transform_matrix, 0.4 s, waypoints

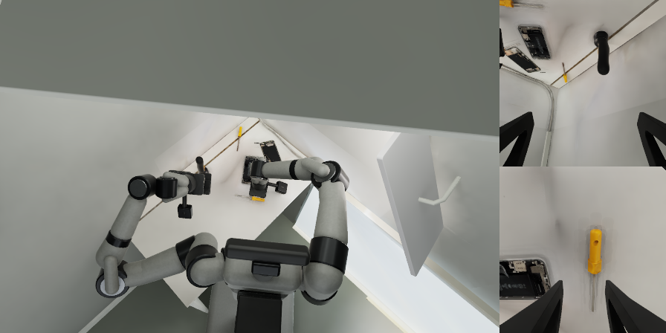R 364 26 80, 9 -2 -100, -99 8 -9, 35. L 274 247 319, 54 -4 -84, 1 100 -4, 89. Camera -149 34 1245, 47 3 -88, 10 -99 2
right matrix: -0.083 -0.992 0.090 0.364 -0.996 0.082 -0.019 0.026 0.012 -0.091 -0.996 0.080; gripper: 0.035
left matrix: -0.840 0.007 0.543 0.274 -0.018 0.999 -0.041 0.247 -0.542 -0.044 -0.839 0.319; gripper: 0.089

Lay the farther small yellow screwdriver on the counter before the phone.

right matrix: -0.087 -0.994 0.068 0.361 -0.996 0.085 -0.028 0.022 0.022 -0.070 -0.997 0.078; gripper: 0.036
